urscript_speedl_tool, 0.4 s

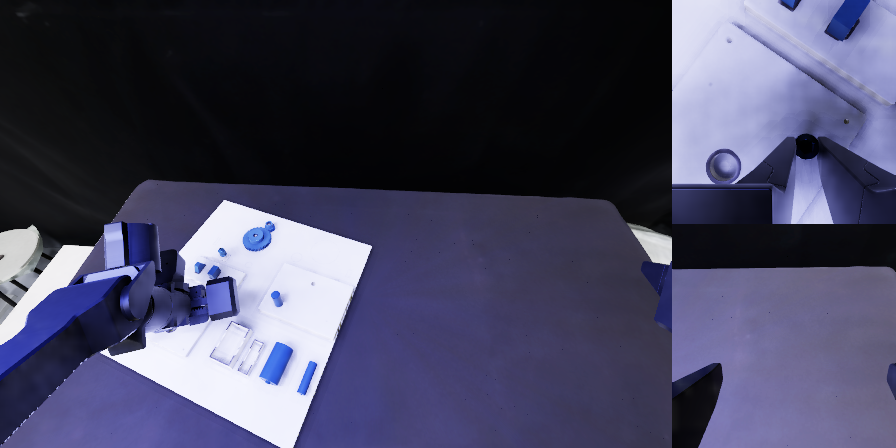R 360 270 147, 8 64 76, 99 0 -10, 86. L -260 498 212, -9 91 40, 97 0 23, 9. Camera 543, -1 78 63, 100 2 0

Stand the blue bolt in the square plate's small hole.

speedl(in_tool([0.000, 0.000, 0.000, 0.00, 0.00, 0.00]), a=5) # right
rq_move(0) # right
speedl(in_tool([-0.005, 0.000, 0.007, -0.01, 0.09, 0.01]), a=5) # left
rq_move(255) # left
